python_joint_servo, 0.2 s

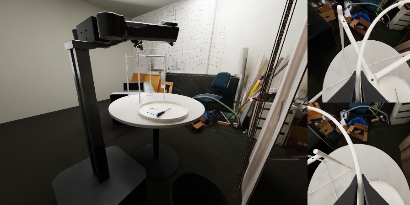R joints -91 25 70 -76 -73 -49 68, 657 -158 584, 71 8 -70, 0 -99 -11, 6. L joints 96 -39 -78 83 93 50 -57, 631 234 569, 69 -11 -72, 7 -98 21, 7. Camera -384 -854 409, 71 63 -31, 67 -75 0
right.servo_j([-1.594, 0.442, 1.226, -1.328, -1.271, -0.847, 1.184])
right.gripper.move(0.006)
left.servo_j([1.668, -0.681, -1.370, 1.455, 1.620, 0.880, -0.995])
left.gripper.move(0.007)

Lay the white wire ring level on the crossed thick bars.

right.servo_j([-1.601, 0.311, 1.249, -1.268, -1.266, -0.880, 1.182])
right.gripper.move(0.000)
left.servo_j([1.650, -0.786, -1.336, 1.442, 1.585, 0.810, -1.020])
left.gripper.move(0.000)
